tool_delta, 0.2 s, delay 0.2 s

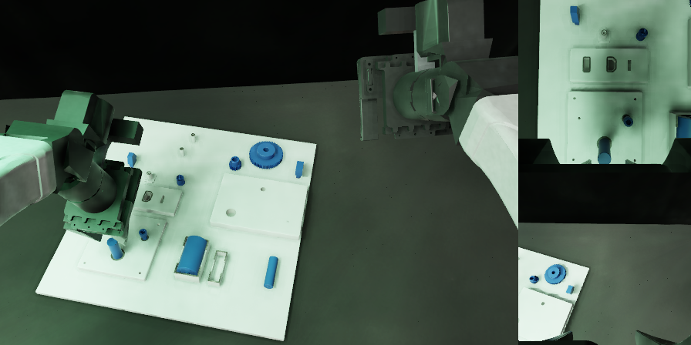R 181 502 478, -10 69 71, 99 2 13, 70. L -219 643 390, 6 94 34, 99 -1 -17, 37. Camera 717, 0 78 63, 100 0 0

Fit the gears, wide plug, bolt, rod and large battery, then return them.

R500500500500500500499 L505496494501504499501
